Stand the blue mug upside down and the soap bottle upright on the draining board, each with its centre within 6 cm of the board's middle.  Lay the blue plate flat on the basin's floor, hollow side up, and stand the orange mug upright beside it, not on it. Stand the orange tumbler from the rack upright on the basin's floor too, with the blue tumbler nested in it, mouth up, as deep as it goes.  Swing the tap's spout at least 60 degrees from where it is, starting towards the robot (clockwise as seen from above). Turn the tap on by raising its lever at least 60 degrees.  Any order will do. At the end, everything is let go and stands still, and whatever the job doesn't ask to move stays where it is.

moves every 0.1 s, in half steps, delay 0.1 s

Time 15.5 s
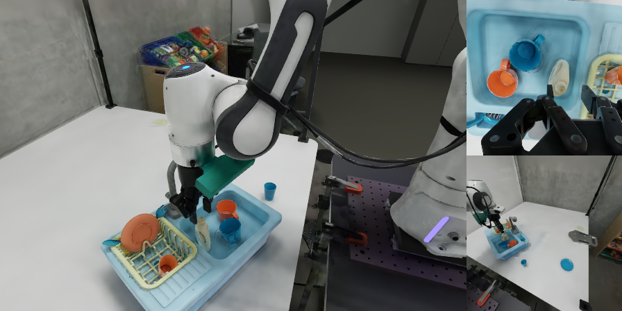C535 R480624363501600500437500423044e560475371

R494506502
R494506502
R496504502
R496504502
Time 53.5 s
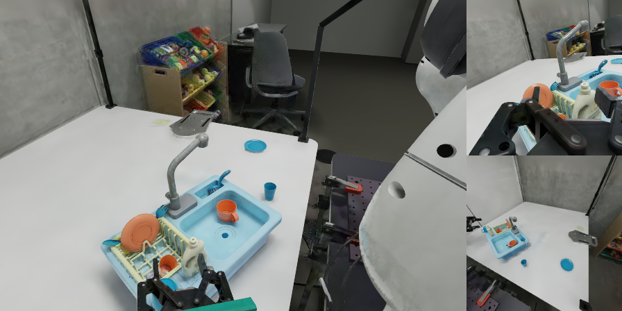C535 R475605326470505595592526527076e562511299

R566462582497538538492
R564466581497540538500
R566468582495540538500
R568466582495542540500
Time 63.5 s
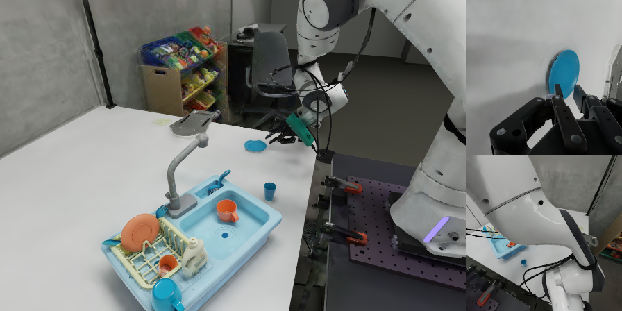C535 R535650495431569522434428522023e560508415

R506500495
R502498494
R498496494
R496494496
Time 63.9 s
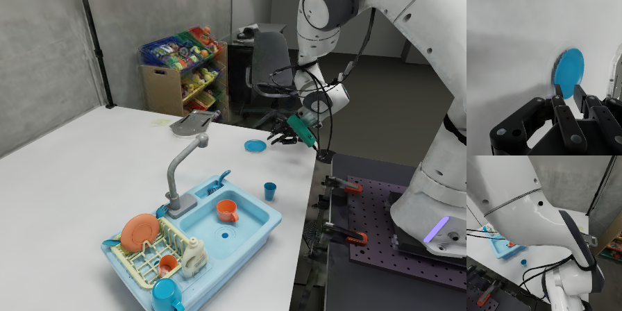C535 R537651495433571523433429523023e560508415

R496494496
R496494498
R498494498
R498494498
R498496498
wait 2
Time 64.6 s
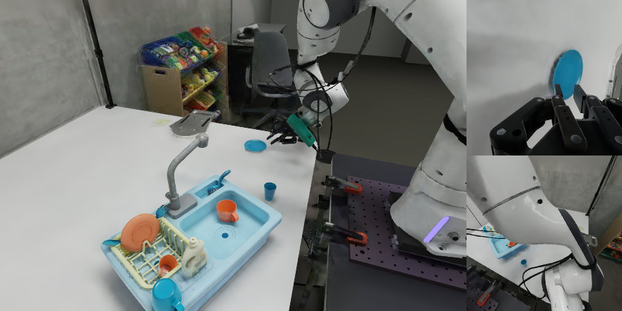C535 R537650495433571523433429523023e560508415

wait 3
R498506504
R496510506
R496512506
R493518507
R491522507
R493522509
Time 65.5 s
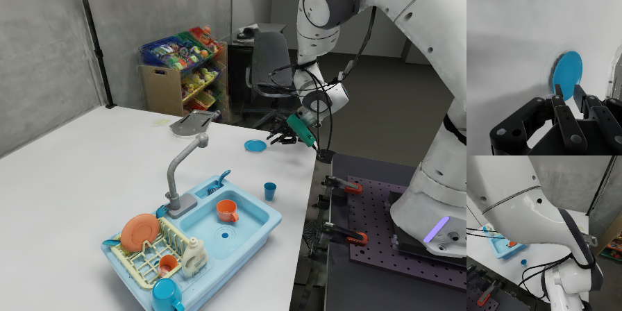C535 R536650494433571522433429523023e560508415

R493528511
R493532513
R493536513
R493540515
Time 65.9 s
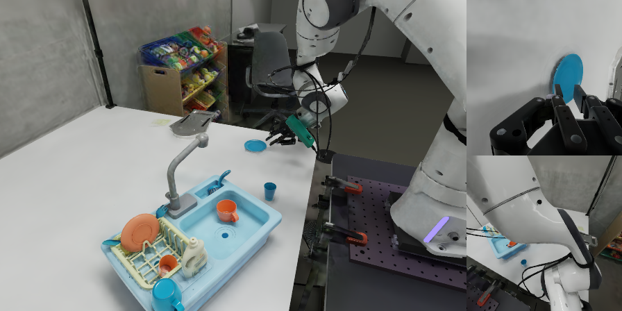C535 R535651493433571522433430523023e560508415

R495534518
R496534520
R496532520
R498534520
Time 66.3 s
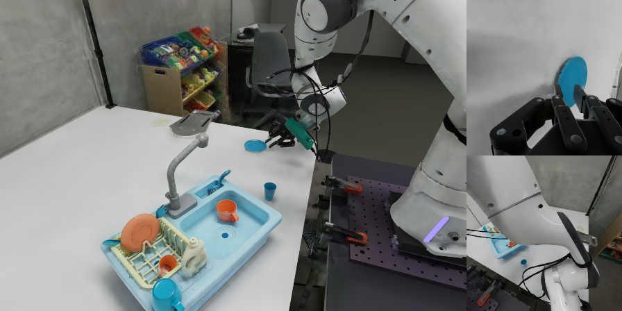C535 R535654493433571521432430522023e559510415

R498534520
R498536520
R498536520
R498536520
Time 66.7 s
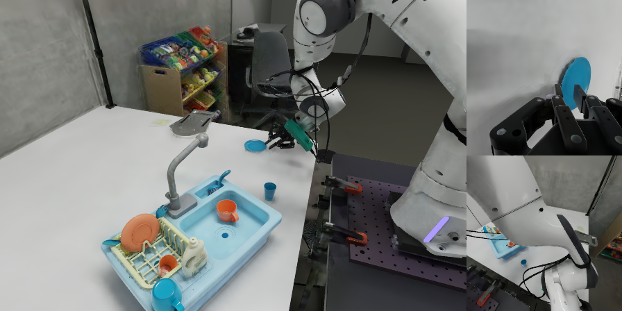C535 R535656493433572521432430523023e559512416

R498536520
R498536520
R498536522
R500536522
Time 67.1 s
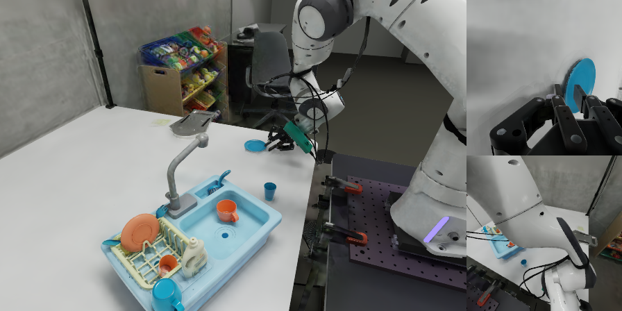C535 R535658493434572521432431523023e558514416

R500536522
R500500500500500500500
R500500500
hold
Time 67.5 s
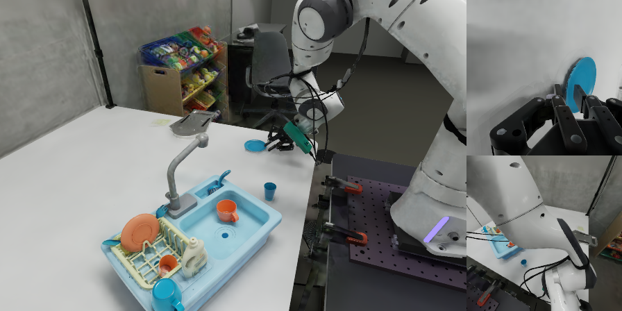C535 R534658493434572521432430523023e558514416

hold
R490504503
R481506507
R471506510
R465506515
R463506517
R464508519
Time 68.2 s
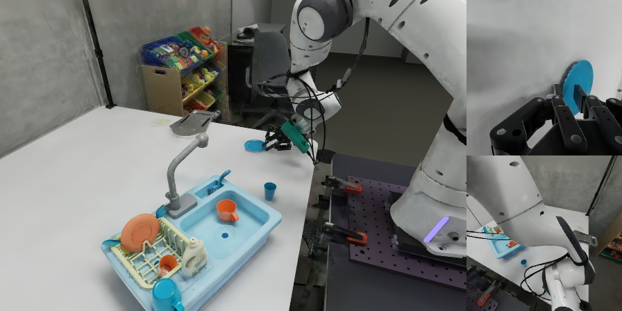C535 R531658494433572521432430522023e558514416

R475510516498502500477
R485512513498502500477
R493514511498502500479
R497516510498502500489
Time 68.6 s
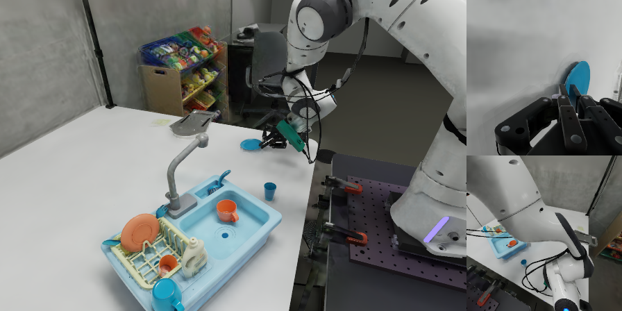C535 R528657495433572521432430521006e557514415

R497516508
R497516508
R497516508
R497514508
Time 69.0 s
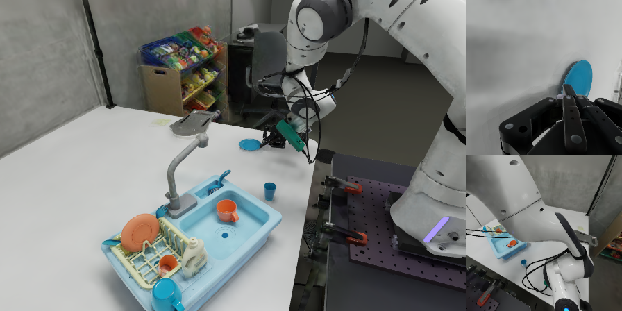C535 R528657495433572521432430522000e557514415

R500512506
R500506504
hold
R502498502
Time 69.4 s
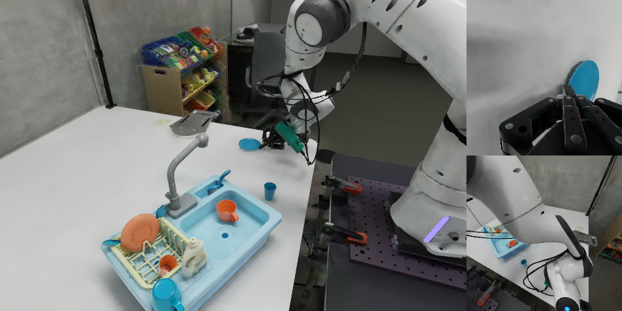C535 R527659495434572520432431523000e557517415

R502496502
R502486502
R502476502
R502456500
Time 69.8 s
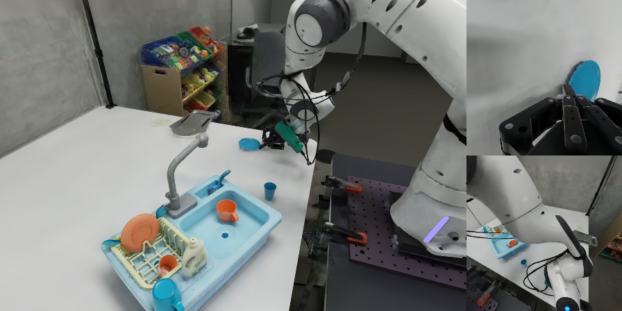C535 R527660496434572520431431523000e556517415

R502436500
R502416496
R503402488
R504404480
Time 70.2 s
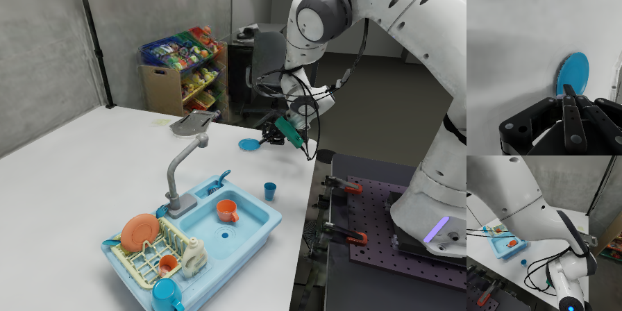C535 R527655498434572521432430522000e557514415

R502412474
R502438470
R504460470
R504478470
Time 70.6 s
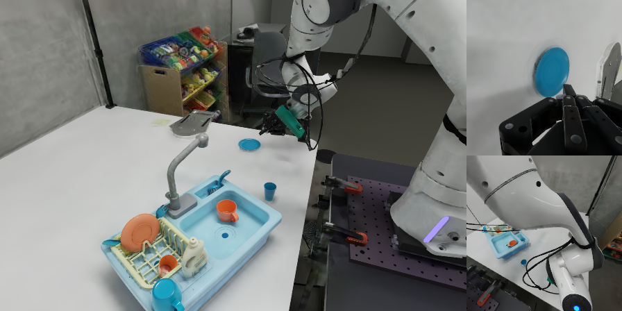C535 R527644499433571522432430522000e559506412

R506486474
R504486476
R502486478
R501484482
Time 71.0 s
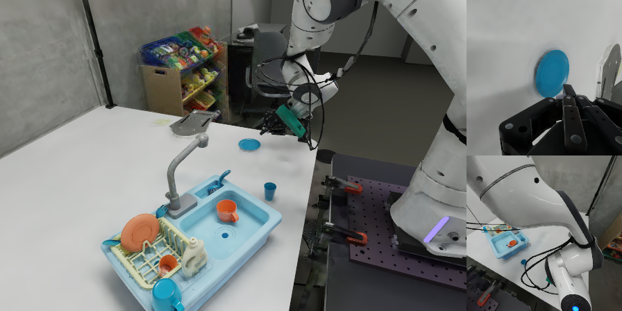C535 R527643498434572521432430523000e559504412

R499486488
R500490494
R500496498
hold
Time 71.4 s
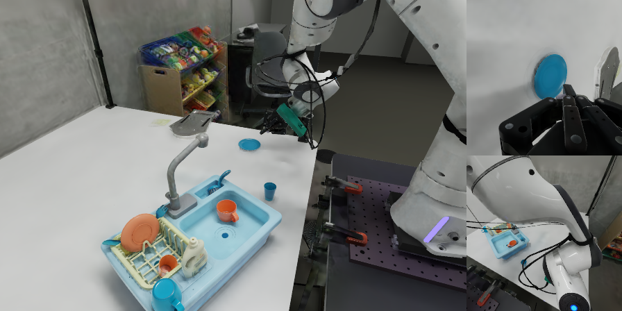C535 R527641496434572521432431523000e559502410

hold
R500504502
R500502502
R500502502
R500502502
R500502502
R500502502
R500502502
R500502502
R500502504
R500502502
R500502502
R500502502
R500502504
R500508504502502502522
R500514506502504502522
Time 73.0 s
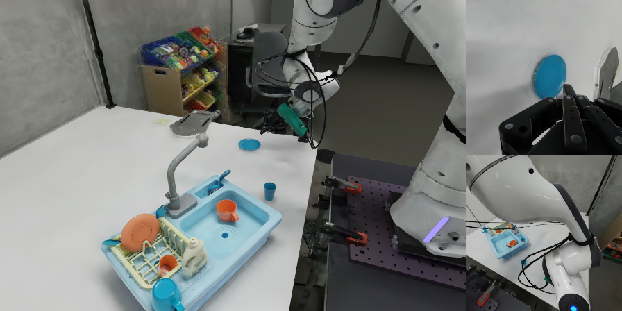C535 R527641495434572521432431523001e559502410

R499518508504504502520
R499520510504504502510
R497522512
R497522512
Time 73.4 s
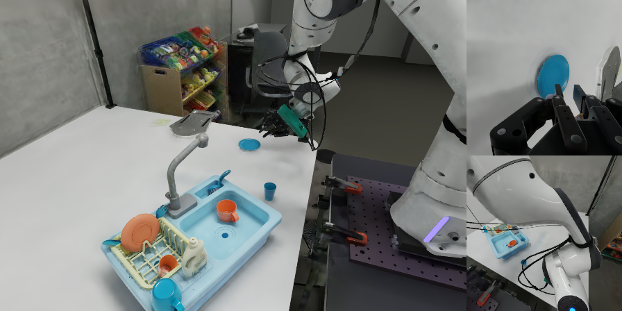C535 R528643495434572521432431524023e559503411

R495522514
R495522514
R493520511
R493522511
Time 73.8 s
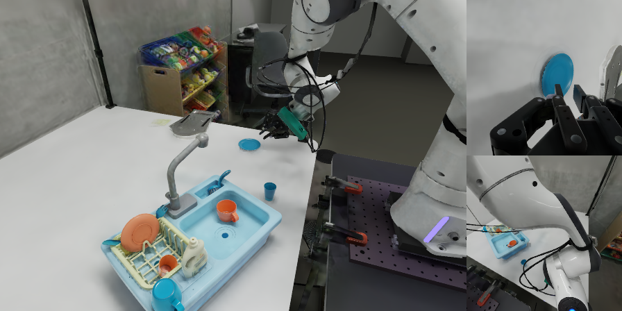C535 R529645496434572521432431524023e558506411

R493522511
R493522511
R493522511
R493524513
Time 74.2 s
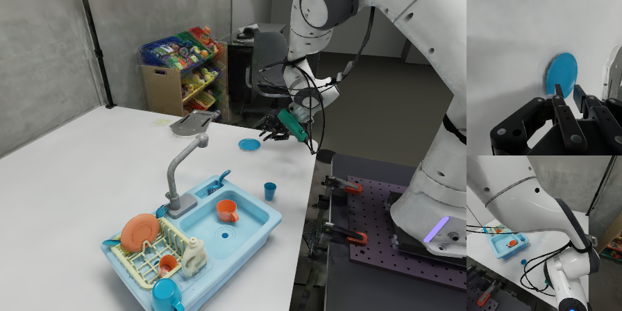C535 R529648496434572521432431524023e558508412

R493522511
R493522513
R495524512
R493522511
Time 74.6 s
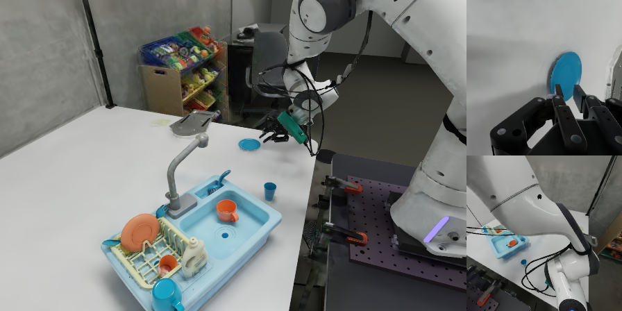C535 R529650497434572521432431524023e558510413

R493522511
R493522511
R493522511
R493522511
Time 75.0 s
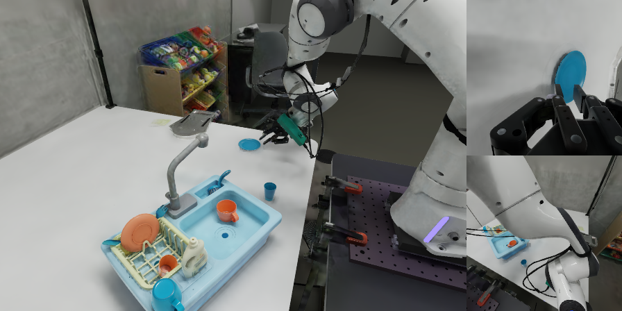C535 R529653498434572521432431524023e557512414

R493524511
R493522511
R493522511
R493520509
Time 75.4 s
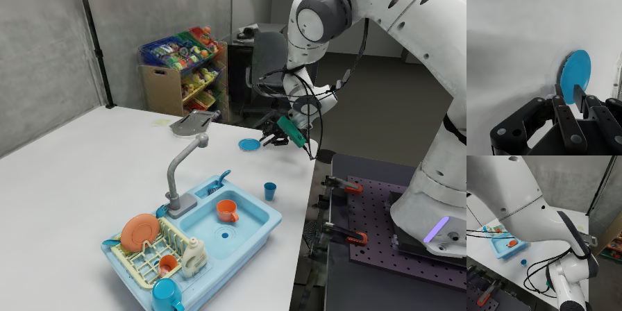C535 R529655498434572521432431524023e557514415

R493520509
R491520507
R491520507
R491522507
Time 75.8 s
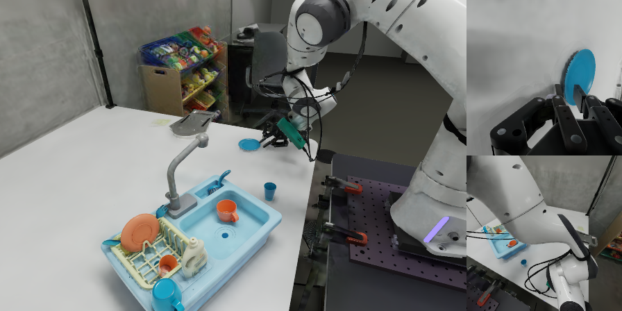C535 R529657499434572521432431524023e557516416

R493522507
R493522507
R500500500500500500500
hold
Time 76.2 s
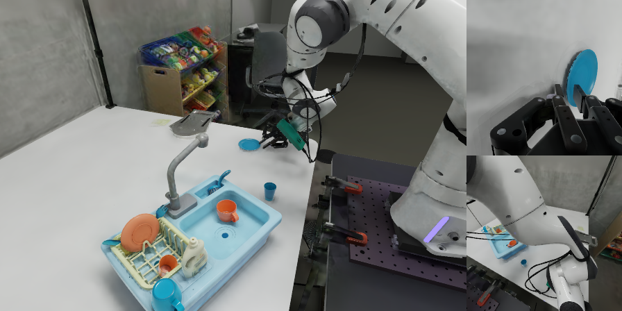C535 R529658499434572521432430524022e557517416

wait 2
R494508502
R488514503
R479516506
R473516508
R475516506
R478516504
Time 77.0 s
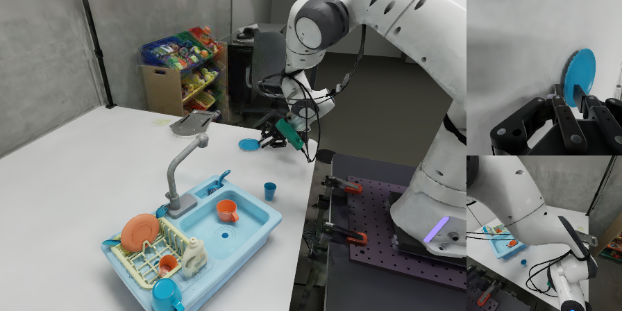C535 R528658500433571521433430523022e557518416

R478516504
R480516502
R480516502
R478516502
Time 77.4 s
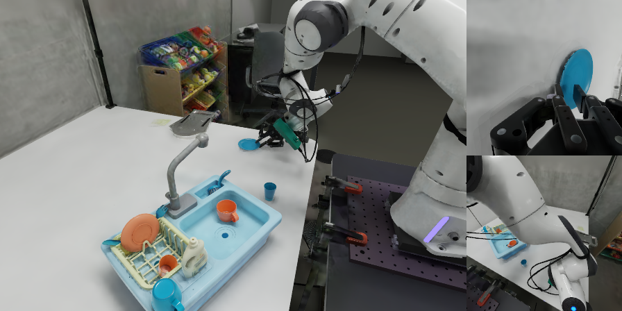C535 R525658501432571521433429523022e557519416

R482516503
R486516501
R492516499498502494500
R494516498498502494500
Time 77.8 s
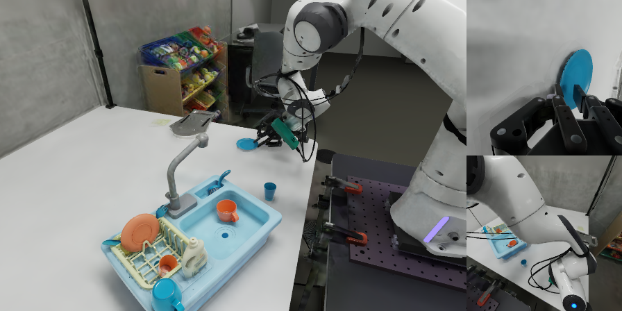C535 R523658501432570520433429523022e556520416

R496516498498504494500
R496516496
R496516496
R498516494
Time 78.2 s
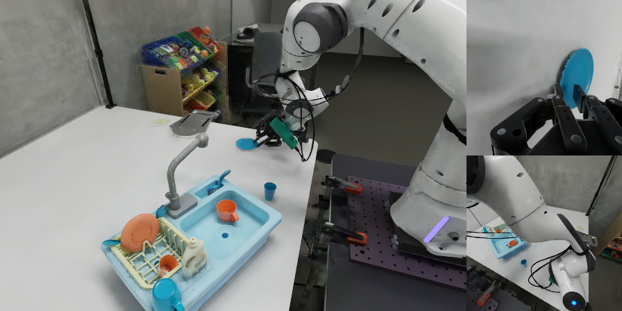C535 R523658502433571521433430523022e556520416

R499516492
R501516492
R501516492
R501516492498500500478
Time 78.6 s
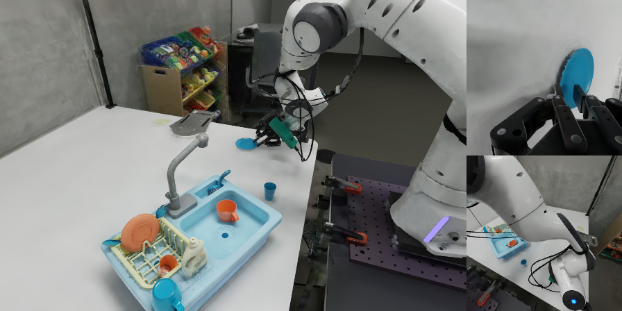C535 R523658502434572521432430524022e556520416

R501516492498500500478
R501516492500500500480
R500502498500500500490
hold
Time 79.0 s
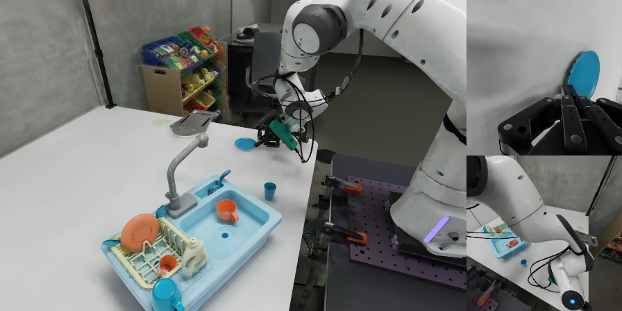C535 R523660501434572521432431524004e555521416

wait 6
R502486500
R502474500
R502452500
R502432500
R502408500
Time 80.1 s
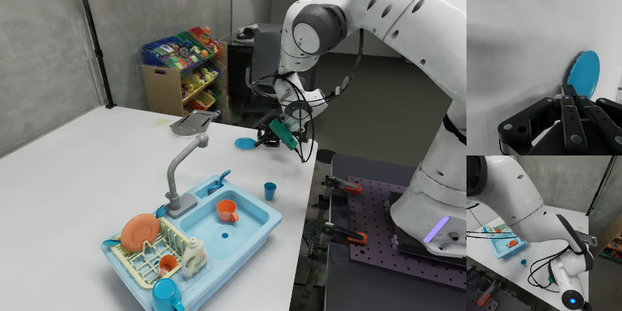C535 R523659501434572521432431524003e556520415

R502392496
R505394490
R507400487
R509426483
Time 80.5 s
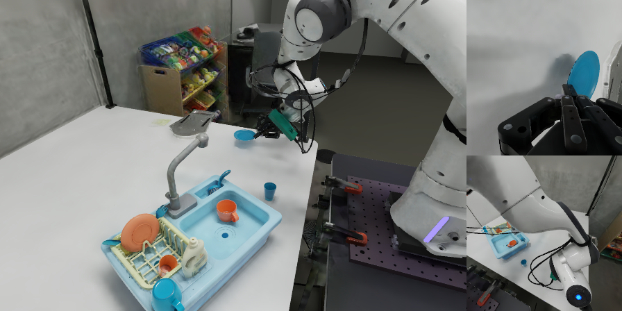C535 R522650503434572521431431523003e556514414

R509450483
R509466483
R509476485
R509478487
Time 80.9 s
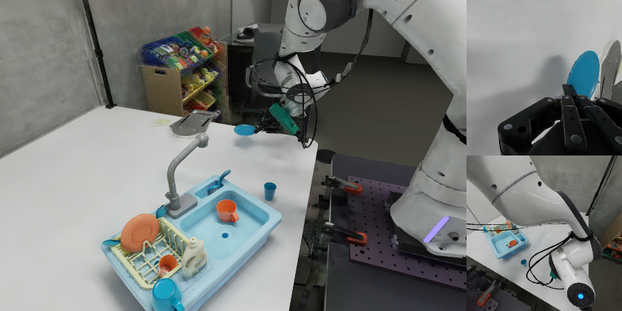C535 R522644502434572521432431523003e557508412

R507476489
R505476490
R502478494
R500486496
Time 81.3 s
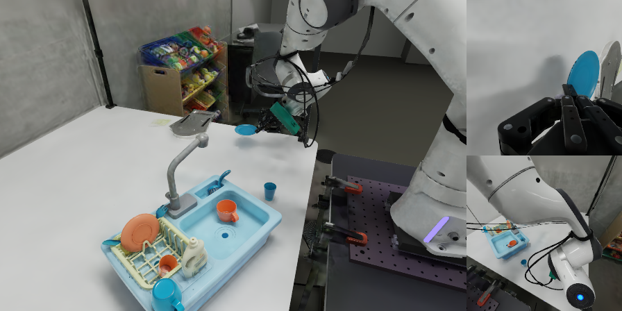C535 R523642501435573521431431524003e557507411

R498494496
hold
R498504500
R498504502
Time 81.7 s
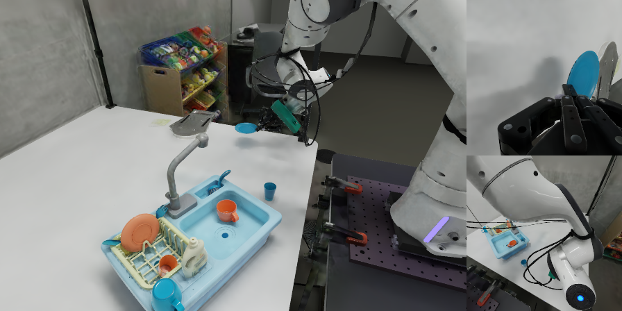C535 R523641501434572521432431524003e558505410

R500504504
R500504504
R500504504
R500506504
R500506504
R500506504
R500506504
R500506504
R500504504
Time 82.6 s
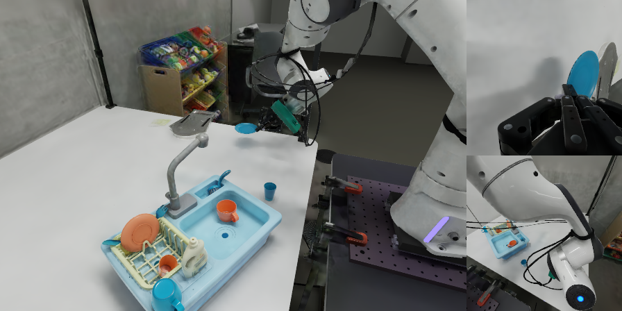C535 R523641500434572521432431524003e557505411

R500504504
R500502504
hold
hold
